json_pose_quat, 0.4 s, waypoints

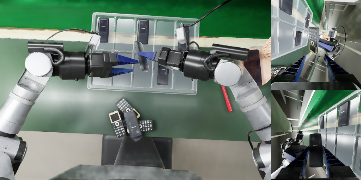R 380 -15 162, 30 85 -43, 2 -45 -89, 47. L 334 20 186, 14 -94 -30, 26 -26 93, 69. Camera 218 5 854, 5 0 -100, 5 -100 0
{"right": {"position": [0.380, -0.015, 0.162], "rotation": [0.517, -0.842, 0.072, -0.135], "gripper": 0.047}, "left": {"position": [0.334, 0.020, 0.186], "rotation": [0.589, 0.794, 0.147, -0.020], "gripper": 0.069}}

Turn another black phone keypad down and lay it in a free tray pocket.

{"right": {"position": [0.426, -0.043, 0.117], "rotation": [0.330, -0.913, 0.031, -0.237], "gripper": 0.030}, "left": {"position": [0.265, 0.001, 0.155], "rotation": [0.406, 0.896, 0.162, -0.083], "gripper": 0.070}}
